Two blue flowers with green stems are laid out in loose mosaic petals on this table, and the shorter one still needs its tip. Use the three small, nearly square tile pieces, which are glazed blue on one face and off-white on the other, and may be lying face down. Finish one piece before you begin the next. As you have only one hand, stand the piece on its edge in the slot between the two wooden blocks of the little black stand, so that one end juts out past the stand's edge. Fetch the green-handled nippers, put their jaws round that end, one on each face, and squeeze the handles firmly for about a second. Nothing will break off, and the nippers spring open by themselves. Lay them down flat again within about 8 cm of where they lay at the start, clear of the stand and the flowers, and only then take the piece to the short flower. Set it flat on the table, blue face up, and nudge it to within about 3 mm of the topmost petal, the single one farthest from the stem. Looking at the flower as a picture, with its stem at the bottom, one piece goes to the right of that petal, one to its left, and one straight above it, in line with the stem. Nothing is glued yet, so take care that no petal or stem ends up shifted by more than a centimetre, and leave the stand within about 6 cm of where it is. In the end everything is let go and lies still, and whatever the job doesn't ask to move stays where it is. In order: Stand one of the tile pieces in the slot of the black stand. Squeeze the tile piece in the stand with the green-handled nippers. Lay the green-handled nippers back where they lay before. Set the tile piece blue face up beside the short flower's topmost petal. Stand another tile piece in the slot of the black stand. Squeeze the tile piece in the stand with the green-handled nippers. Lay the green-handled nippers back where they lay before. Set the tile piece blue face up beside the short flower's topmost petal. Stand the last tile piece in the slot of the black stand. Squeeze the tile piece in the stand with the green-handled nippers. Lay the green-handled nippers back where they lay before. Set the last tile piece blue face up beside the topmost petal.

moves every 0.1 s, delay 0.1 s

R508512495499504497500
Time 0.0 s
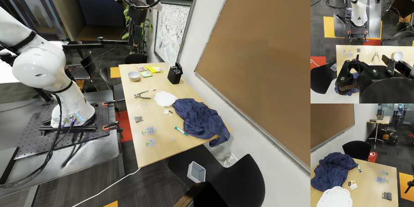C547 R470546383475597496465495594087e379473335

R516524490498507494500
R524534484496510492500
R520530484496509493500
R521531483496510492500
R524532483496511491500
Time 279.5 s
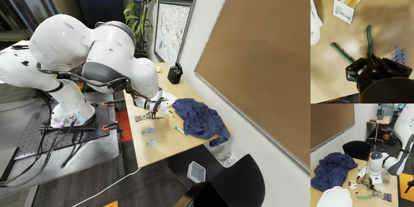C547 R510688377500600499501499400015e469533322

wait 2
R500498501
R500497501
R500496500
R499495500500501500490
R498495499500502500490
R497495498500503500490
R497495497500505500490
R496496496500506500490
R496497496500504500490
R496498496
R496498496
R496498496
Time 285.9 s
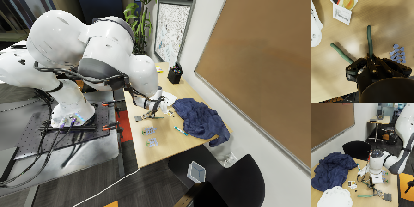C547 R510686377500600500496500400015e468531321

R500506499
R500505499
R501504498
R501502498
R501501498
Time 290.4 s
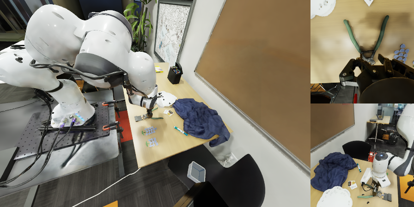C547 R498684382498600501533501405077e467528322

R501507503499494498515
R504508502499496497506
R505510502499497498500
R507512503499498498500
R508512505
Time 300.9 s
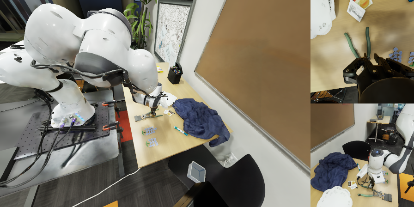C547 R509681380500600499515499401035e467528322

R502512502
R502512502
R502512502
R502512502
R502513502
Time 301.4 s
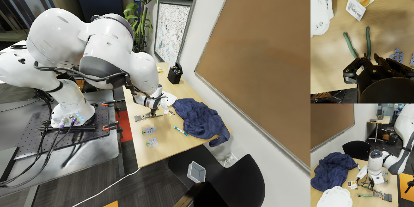C547 R509685380499600499516499401035e468530323

R502513502
R502510502
R502507502
R503504502
R503503502
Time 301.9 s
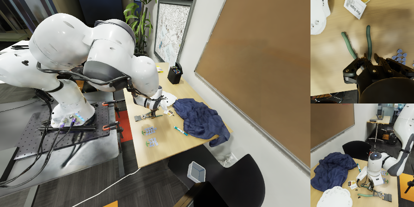C547 R509688380499600499516499401035e469532323

R502502502
R501501502
hold
hold
hold
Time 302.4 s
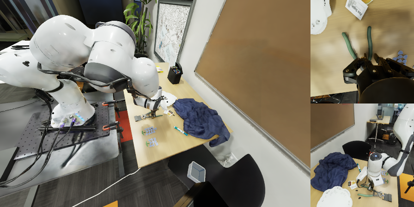C547 R510688380500600499518500402035e469533323

hold
R500499500500500500464
R500500500500500500464
R500500500500500500467
R500500500500500500477
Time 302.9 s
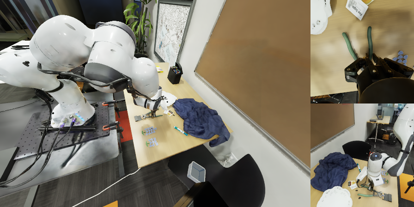C547 R510688380500600500518500402015e469533323

R500500500500501500485
R500500500500500500485
R500500500500500500485
hold
hold
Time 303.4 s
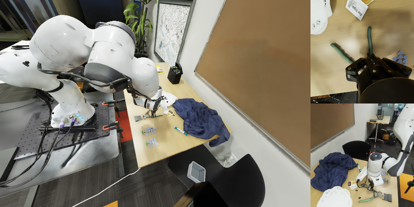C547 R510688380500600500518500402015e469533323

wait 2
R503496501
R505493502
R508487503
R510482504
R509476504
R506471502
R499468507498501502490
R492466513498501502490
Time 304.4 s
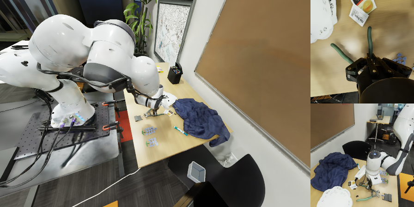C547 R514684383502600501516501401015e469532323

R481471524498502502490
R473477531497504502490
R471482531497505503490
R470486533496506502490
R471487535496506502490
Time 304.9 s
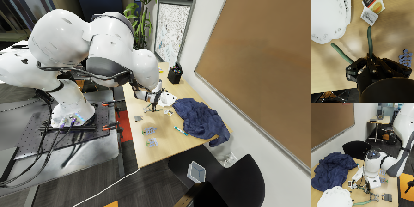C547 R508680395500600503512503401015e469529327

R471488535496506501490
R479487524496505501490
R479488524496505500490
R479488526496505500490
R476489531496506500490
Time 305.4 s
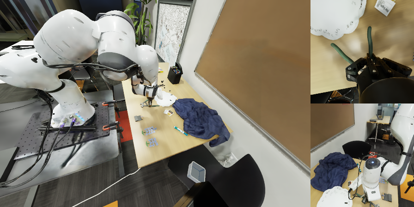C547 R500680409499600502504503400015e470529336

R480489524496504500490
R480490526497504500490
R480491528497505500490
R478492533497506500490
R483492526497505500490
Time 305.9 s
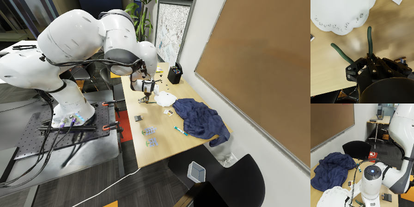C547 R492679420499600502498502400015e470529344

R482494530497505499490
R482495532497506500490
R480496537498506500490
R486496529498505500490
R485499531498505500490
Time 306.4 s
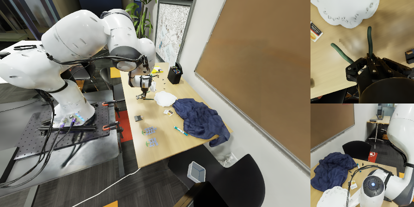C547 R484679432500600501492501400015e469530353

R485500531498505500490
R485501530498505500490
R487505527498505500490
R490508522498505500490
R494508516498504500490
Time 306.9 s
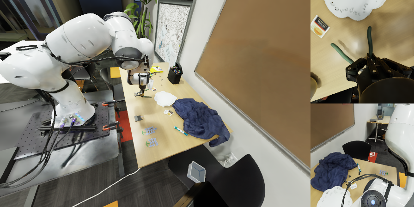C547 R478681442500600501487501401015e469533360

R498510509498503500490
R501510504e502512505
R503509501e502510503
R503509501
R503508501
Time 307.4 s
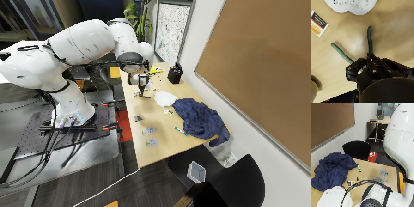C547 R477685444499600501484501401015e469537363

R502505501
R502504501
R502503502
R503501502
R503499502
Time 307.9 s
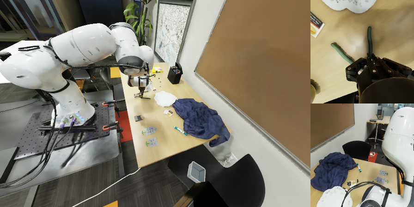C547 R477688444499600501484500401015e470540363

R503498502
R503498502
R503498502
R502498502
R502498502
R502498501
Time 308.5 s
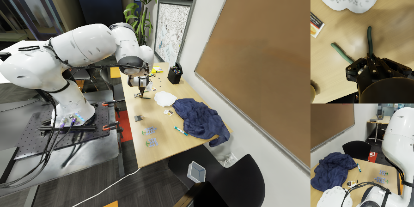C547 R477688444499600500484500401015e470540363

R502498501
R502498501
R502498501
R502498501500500500521
R502498501500500500521
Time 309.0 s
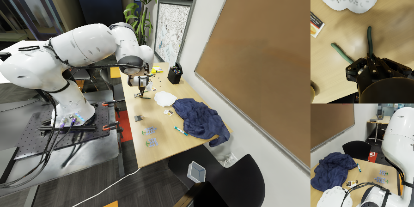C547 R477688444500600500484500401015e469540364

R501498501500500500521
R498499499499500501513
R497500497
R497500497
R497500496
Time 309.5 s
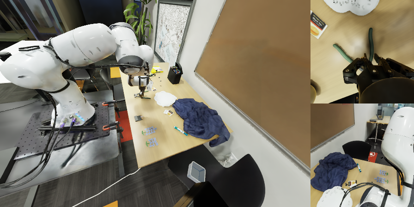C547 R478688445500600500484500401036e469540364

R497500497
R497499498
R497499498
R498499499
R498499499
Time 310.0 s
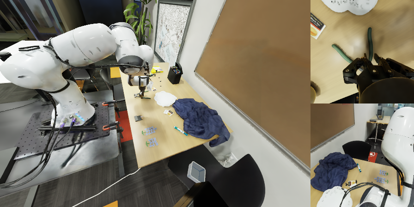C547 R478688445500600499483499401036e469540364

R498492499
R499484499
R500477498
R501472496500500499500
R503473482498507496500
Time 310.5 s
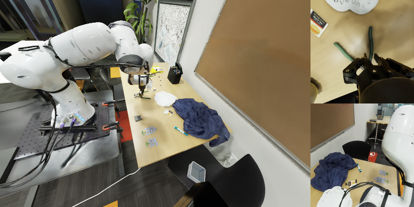C547 R477683446499600499484499401036e469536363

R503476468496513494500
R503483454494520492512
R504487446493523490512
R505491443492524488509
R506492443492525488500
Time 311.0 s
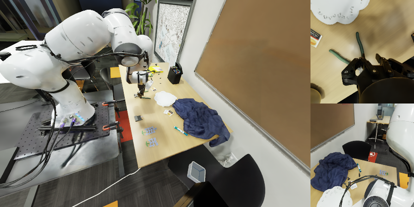C547 R478679433504600491464494407048e467528361

R506492444493525487500
R507492445493525487500
R507493446493524487500
R507493447493524487500
R507493448493524487500
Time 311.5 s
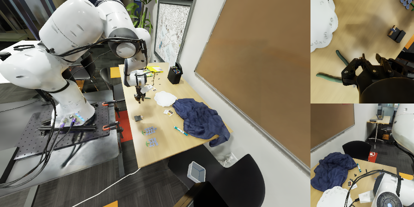C547 R479679413511597478436490423048e465521359

R507493449493524486500
R507493450493524486500
R507493454494522487500
R506494465496516489500
R506495471496514490500
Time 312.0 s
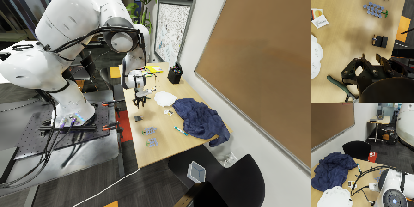C547 R480678395514593465416492446048e463517358

R506496475497512491500
R506497478497511491500
R505498481498509492500
R505498484498508493500
R505497489499505494500
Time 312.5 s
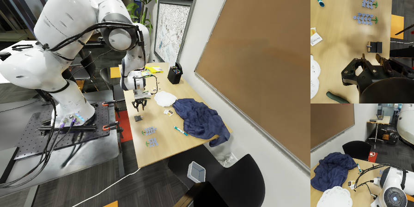C547 R480678387514590459410495458048e463516357

R505500493500503494500
R505502495500502495500
R505504495500502495500
R505507495500501495500
R505507496500501496500
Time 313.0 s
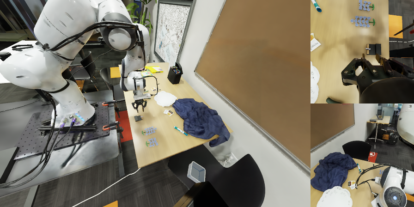C547 R481679384514589458408496461048e463516357

R504507498500501496500
R503506500501501497500
R503506501501500497500
R503506502501500497500
R503506501501500497500
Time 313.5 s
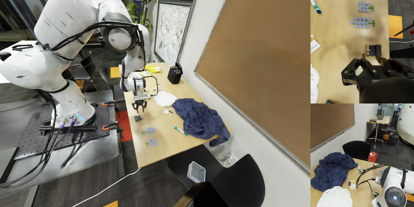C547 R481679383515589457408497461048e463516358

R503506502
R502504502
R502503502
R503502503
R503501502
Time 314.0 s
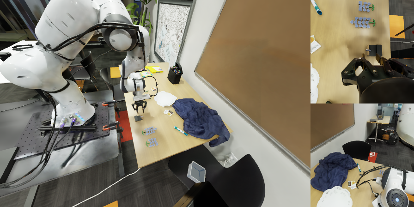C547 R481680383517589457408499461048e463517358

R502501502
hold
hold
hold
hold
hold
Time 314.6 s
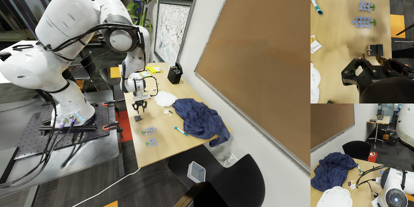C547 R482680384517589458408499461048e463518358

hold
R501502496
R503504492
R504505488
R504507487
R504508488
R503509491
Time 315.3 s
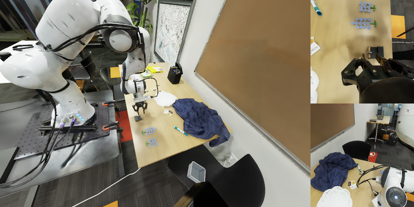C547 R483682380517589457408499461048e464518358

R502507494
R501508497
R500509499
R500510500
R500511500
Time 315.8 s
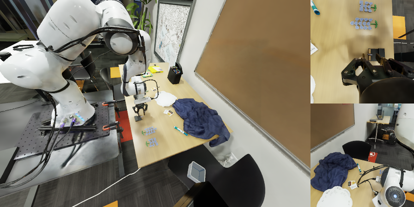C547 R483685378517589457408499460048e465520358

R500508500
R500505500
R500502500
hold
hold
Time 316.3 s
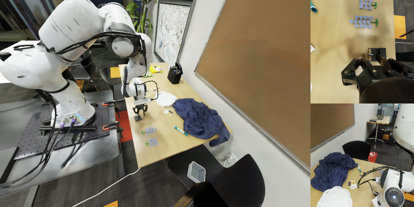C547 R483687378517589458408499460048e466522358

hold
R500500500501500500460
R500500500500500500460
R500500500500500500460
R499500500500500500464
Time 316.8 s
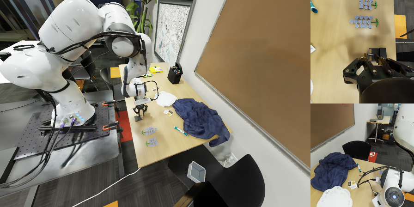C547 R484687378517589458408499461026e466522357

R499500500500500500473
R499500500500500500479
R499500500500500500479
R499500500500500500479
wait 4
R498496500
R498493500
R498488500
